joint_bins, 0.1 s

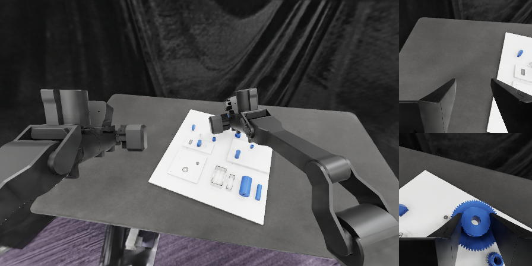R joints 20 135 108 -10 0 0, 603 -32 82, 74 26 -62, 34 -94 1, 29. L joints 5 81 63 -23 0 0, 409 283 194, 75 6 -65, 8 -100 0, 42. Camera 131 31 555, 63 7 -77, 10 -99 -1

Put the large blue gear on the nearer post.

131 134 131 134 128 128 0 128 128 128 128 128 128 125
